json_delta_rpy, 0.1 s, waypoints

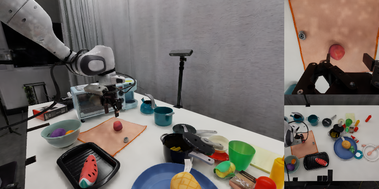R 625 156 99, 0 1 -100, -26 96 1, 76. Camera 352 -493 408, 57 77 -29, 79 -61 -5

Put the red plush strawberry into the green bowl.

{"arm": {"position": {"x": 24.8, "y": -4.5, "z": -15.1}, "rotation": {"roll": -0.5, "pitch": 0.5, "yaw": -0.7}, "grip": 0.85}}
